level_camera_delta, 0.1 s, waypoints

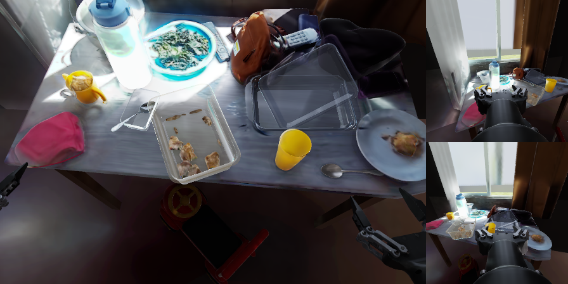R 282 467 133, -15 29 94, 99 -1 16, 90. L -369 436 194, 37 23 90, 92 1 -38, 90. Camera 697, -1 89 45, 100 1 0

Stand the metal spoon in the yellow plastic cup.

R488502504500500500465 L504509509500500500460
